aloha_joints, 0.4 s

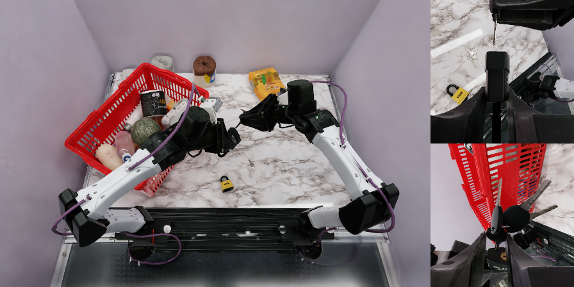R joints 20 79 77 -35 -32 70, 308 -61 294, 45 73 -52, -30 -43 -85, 25. L joints -49 71 72 -30 6 -39, 221 -2 288, 49 -71 -50, -42 -70 58, 24. Camera -151 56 973, 47 -2 -88, 0 -100 2
[-0.850, 1.242, 1.258, -0.529, 0.099, -0.683, 0.23, 0.354, 1.384, 1.345, -0.605, -0.551, 1.217, 0.24]

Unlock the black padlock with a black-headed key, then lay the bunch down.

[-0.850, 1.242, 1.258, -0.529, 0.099, -0.683, 0.00, 0.265, 1.392, 1.349, -0.729, -0.549, 1.103, 0.00]
